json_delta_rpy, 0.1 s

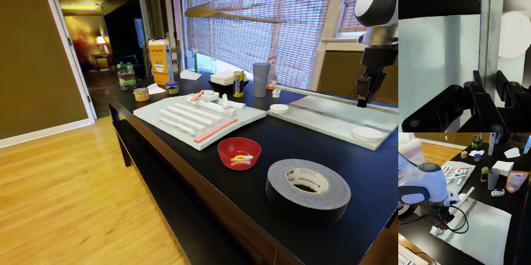R 324 -275 110, -3 1 -100, 11 99 1, 22. Camera 180 503 337, 71 -53 -46, -62 -78 -6

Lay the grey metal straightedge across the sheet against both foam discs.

{"arm": {"position": {"x": 0.3, "y": -1.2, "z": -7.0}, "rotation": {"roll": 0.0, "pitch": -0.2, "yaw": -0.5}, "grip": 0.00}}
